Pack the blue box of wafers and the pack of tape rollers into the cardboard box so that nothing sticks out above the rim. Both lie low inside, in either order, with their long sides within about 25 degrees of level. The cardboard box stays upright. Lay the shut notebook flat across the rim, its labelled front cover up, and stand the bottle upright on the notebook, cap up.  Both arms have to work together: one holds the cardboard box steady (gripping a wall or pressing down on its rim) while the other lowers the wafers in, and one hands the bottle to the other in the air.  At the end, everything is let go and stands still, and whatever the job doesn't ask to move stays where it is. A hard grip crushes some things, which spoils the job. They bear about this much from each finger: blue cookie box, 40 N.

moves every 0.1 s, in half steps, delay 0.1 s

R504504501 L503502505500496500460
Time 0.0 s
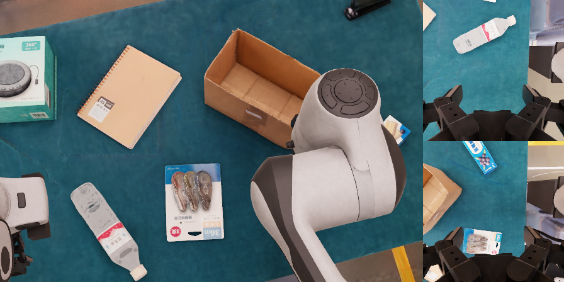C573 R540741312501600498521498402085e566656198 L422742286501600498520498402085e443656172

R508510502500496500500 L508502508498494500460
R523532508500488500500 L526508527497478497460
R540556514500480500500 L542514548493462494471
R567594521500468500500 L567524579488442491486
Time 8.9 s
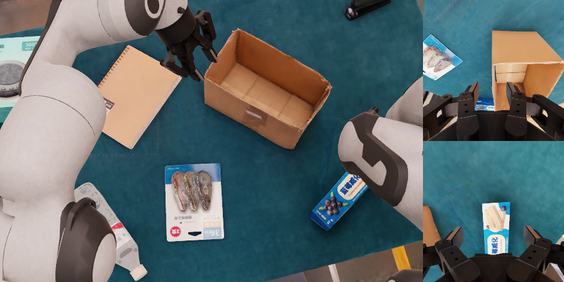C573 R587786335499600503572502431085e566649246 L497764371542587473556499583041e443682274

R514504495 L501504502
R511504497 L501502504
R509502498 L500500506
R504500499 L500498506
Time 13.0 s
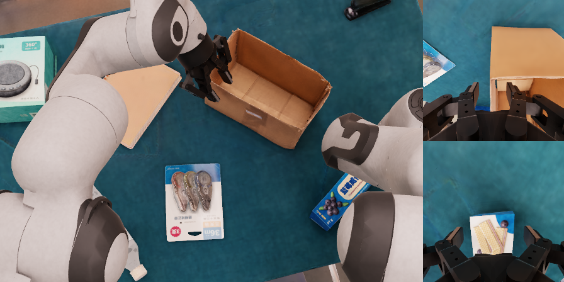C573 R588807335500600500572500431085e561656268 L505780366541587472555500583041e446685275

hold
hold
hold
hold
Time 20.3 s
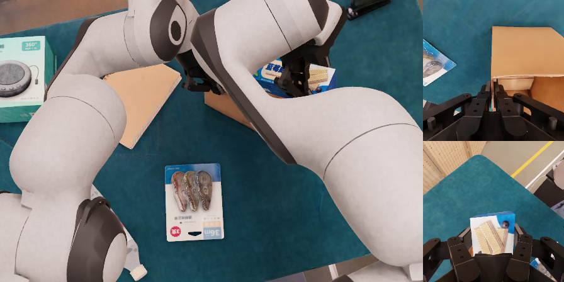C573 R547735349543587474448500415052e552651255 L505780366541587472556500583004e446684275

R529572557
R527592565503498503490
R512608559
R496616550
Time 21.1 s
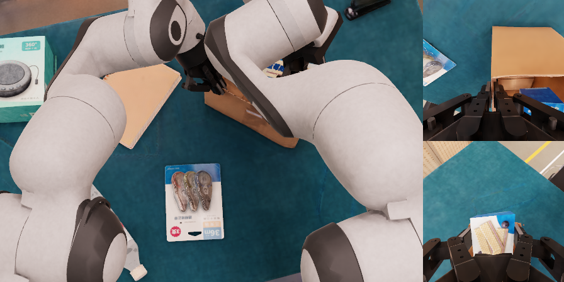C573 R549758360541588475449500414052e550656268 L505780366541587472556500583004e446684275

R473604516505502503490
R478594513507502506490
R485582509508502508490
R489574503510504509490
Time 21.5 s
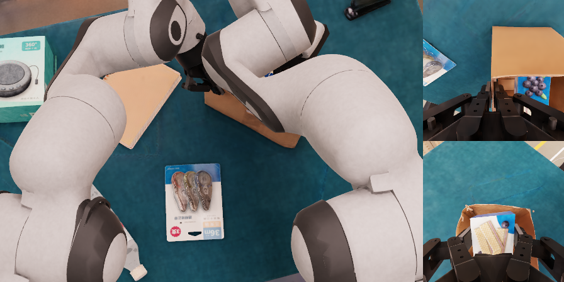C573 R546772362540589476450499414052e549660275 L505780366541587472556500583004e446684275

R493570502510504511490
R496568501510506511490
R498556500508506510490
R498546500506506508490
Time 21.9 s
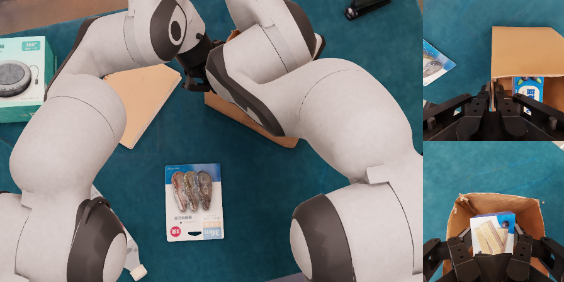C573 R545780363537591480451501413052e549661276 L505780366541587472556500583004e446684275

R498534500504506507490
R496524501503506505490
R496520501503508505490
R495518503503508505490
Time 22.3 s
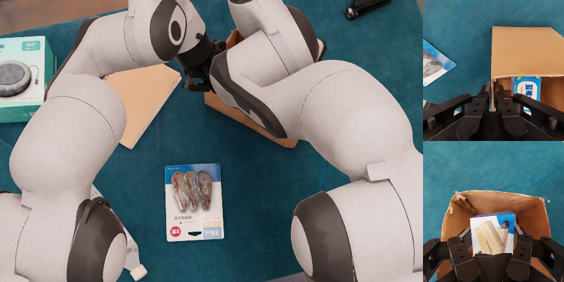C573 R545783363536591481451501413052e549661277 L505780366541587472556500583004e446684275

R495518503503508505490
R495518503503506505490
R494518500501506504490
R494514499
R497510497
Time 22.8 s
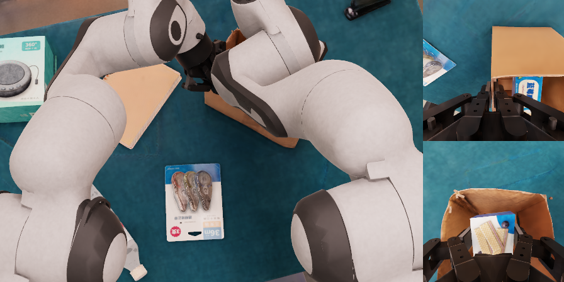C573 R545784363534592481449501414052e549661277 L505780366541587472556500583004e446685275

R499508498
R499508498
R499508498
R499508498
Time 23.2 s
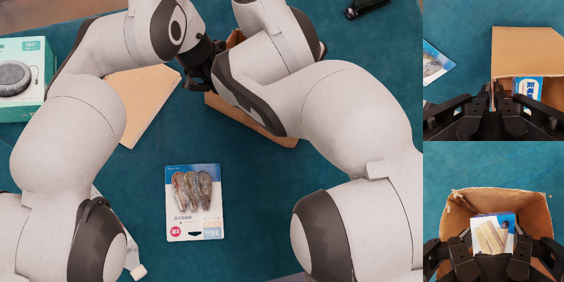C573 R545785363533592481448501415052e549661277 L505780366541587472556500583004e446685275

R499506498
R500506500
hold
hold
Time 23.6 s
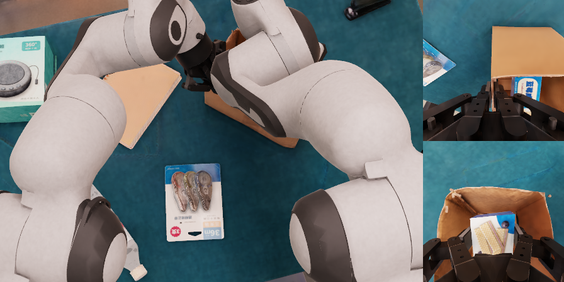C573 R544785363533592481448501415052e549661277 L505780366541587472556500583004e446685275

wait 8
R500504500500500500514
R500504500500500500510
R500504500500500500510
R500502502500498500505
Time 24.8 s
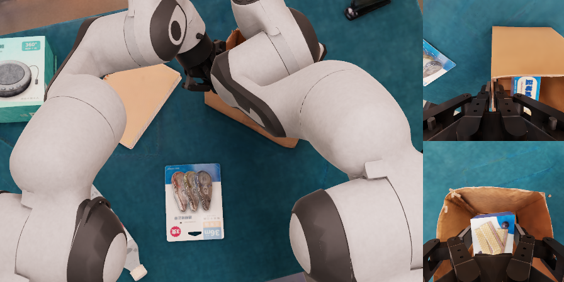C573 R544786363533592480448501415059e549662277 L505780366541587472555500583004e446685275

R500494502
R501494502
R501494502
R501494502
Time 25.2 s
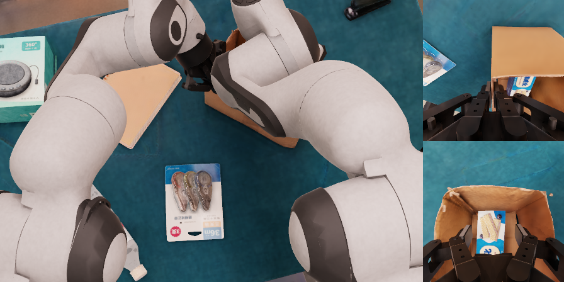C573 R544786363533592480448500415061e549662278 L505780366541587472555500583004e446685275

R501494502
R501494502
R501494502
R501494502
R501494502
R501486502
R501478502
R501452502
R502426500
R501402494
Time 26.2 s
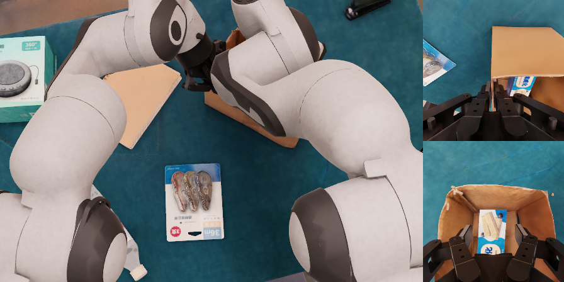C573 R544785364533593481449501414061e549661277 L505780366541587472555500583004e446685275

R502390490
R500406485
R496430484
R492460482
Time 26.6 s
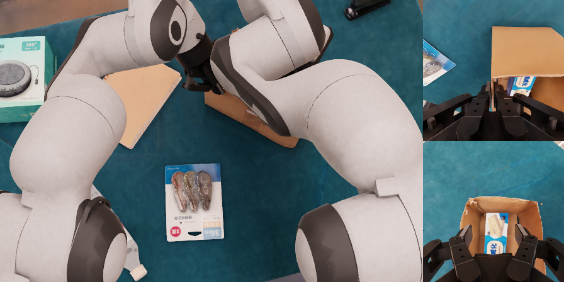C573 R545772365534592483450502414061e550658272 L505780366541587472555500583004e446685275

R492480482496504501500
R492490483496504501500
R492492483496504501500
R492492483496504501500
R492492483496504501500
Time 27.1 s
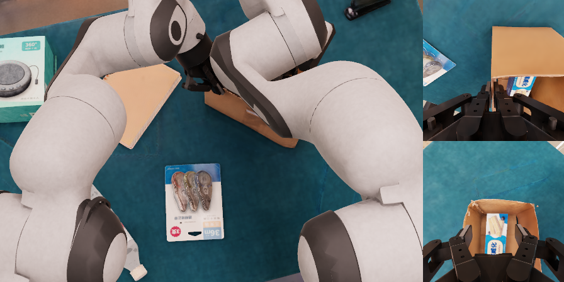C573 R545769365534593483450502414061e550657271 L505780366541587472555500583004e446685275

R493490486
R496490493
R497490497
R498494500
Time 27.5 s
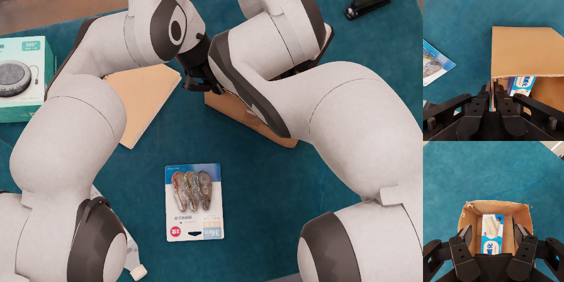C573 R545769363533592481449501414061e550657270 L505780366541587472555500583004e446685275

hold
hold
hold
hold
R502502500500502500524 L500500500500500500531
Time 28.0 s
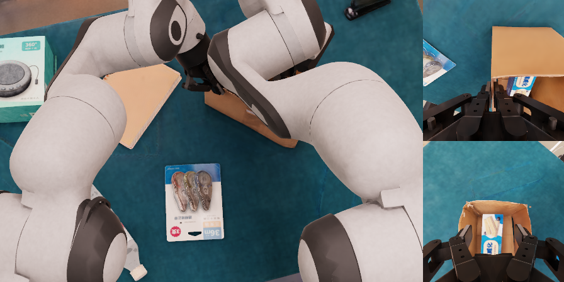C573 R544768363533592481449501414061e550657270 L505780366541587472555500583004e446685275

R502502500500502500524 L500500500500500500531
R502502500500502500524 L500500500500500500531
R502502500500502500511 L500494500500500500520
L500484500500500498508
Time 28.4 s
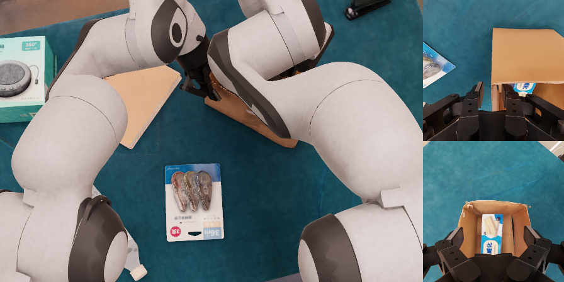C573 R544768363533592481449501414084e550657270 L505782366541587472555501583031e446686276

L500476500
L500478500
L500482494
L499486489
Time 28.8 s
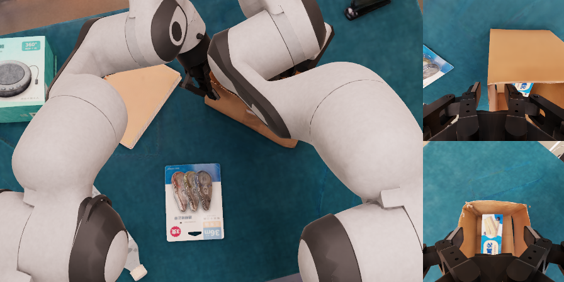C573 R544768363533592481448501415085e550657270 L505781368542587473555500583035e446686276

L499490487
L499494489
L498498491
R497500497500496500500 L498496493
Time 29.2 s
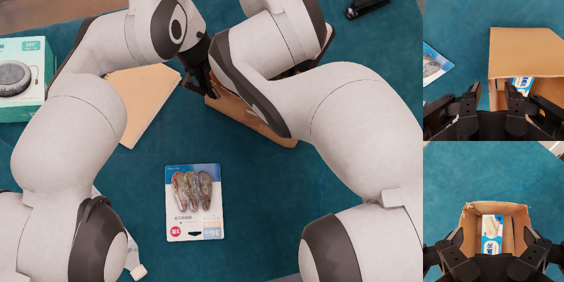C573 R545768363533592481448501415085e550657270 L505780367541587472556500583035e446685276

R493496494500492502500 L498494493
R479484478499476506500 L495474497
R464470462497460512500 L492456498
R446454437498436518500 L487430501500500500500
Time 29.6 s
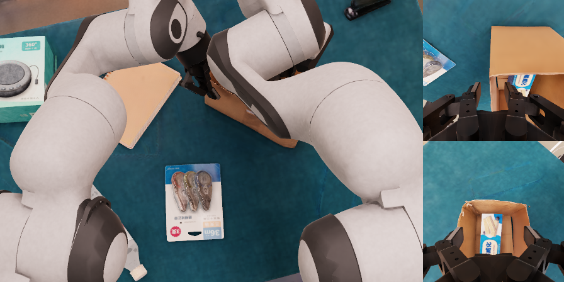C573 R543767362533593481451499413085e550656268 L505778367541587472556500583035e446684275

R433440415498420524500 L481410503
R423450398502408525500 L459408498504498507500
R421468387504400526500 L437414494509498513500
R420506383507396522500 L401436477515498522500
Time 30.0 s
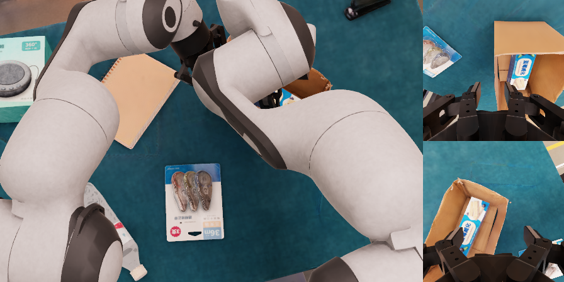C573 R532761354528595489487492401085e551652257 L502766366540587473556500583035e445679271

R421538381507394520500 L371458457519500532500
R423562381509394515500 L344476438524500537500
R422574383509394513500 L331484426527500540500
R422576385512392509500 L328488420529502540500
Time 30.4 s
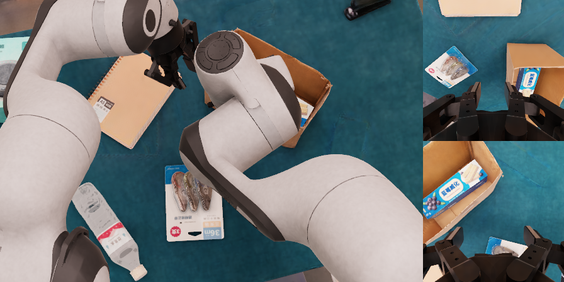C573 R519766339520598503539495408085e553648242 L485758363527594481555501584035e443668261

R421574387515392506500 L331490416529502540500
R423572390518392502500 L354492426526504535500
R426570393519390499500 L376492434524504529500
R427566397522392495500 L417496454517504521500
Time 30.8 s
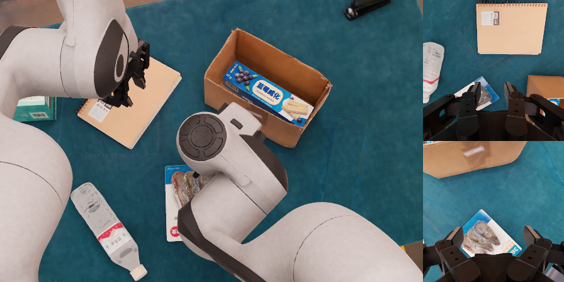C573 R505778323511598516579501439085e553648236 L461756353508599493553502585035e440657245

R428564399523394491500 L448500470513504514500
R435556413520408493500 L472504487508504508500
R443554424516424494500 L486506499505504505500
R459542448509448496500 L490506506505504503500
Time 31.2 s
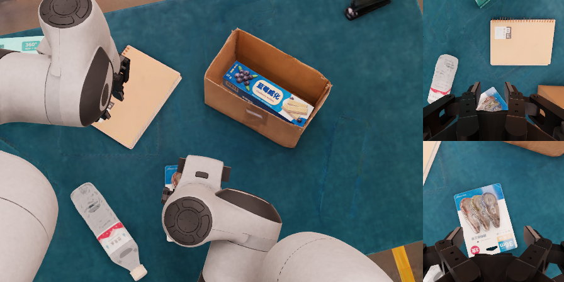C573 R495787309504595531599501485085e551648235 L453755348502600498554501584035e439653236

R473532466504466499500 L490504508505504503500
R484520482500478500500 L492504508505504503500
R488510491500486502500 L490504506503504503500
R487506495500490502500 L493502504
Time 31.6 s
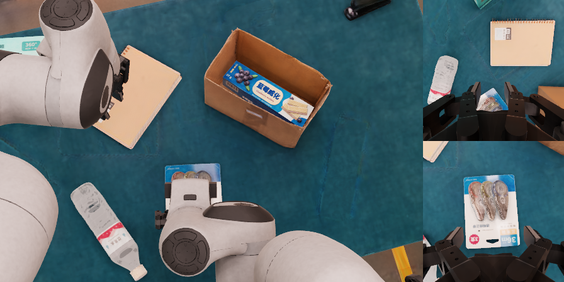C573 R492791304501594534600499500085e548648238 L453755348501600499554501584035e439653236

R487504495500490502500 L495502503
R489504495500490502500 L495500503
R489504495500490502500
R491504496500492502500
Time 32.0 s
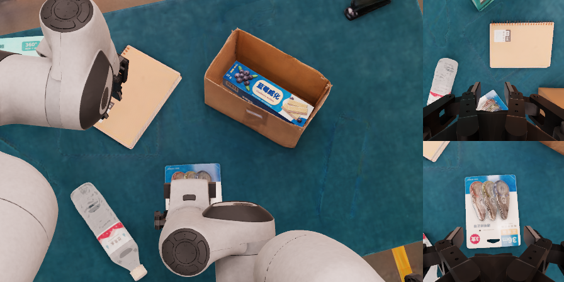C573 R491791304500594534600499502085e548648238 L452755348500600500555500584035e439653236

R495504497
R496504499
hold
hold
